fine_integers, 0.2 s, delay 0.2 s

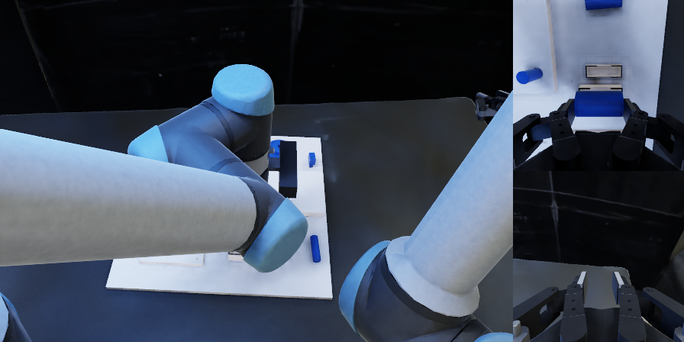R 512 -493 172, 89 -6 -45, -2 -99 10, 30. L 343 -2 77, 0 0 -100, -99 16 0, 54. Camera -101 42 717, 65 -9 -75, -12 -99 2
51163,-49297,17236,25914,557,15990,3003,34269,-188,7744,-20360,23904,-40,5418

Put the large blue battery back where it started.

51141,-49320,17238,25902,536,15988,3023,32691,-8338,5657,-20226,24015,-21,1429
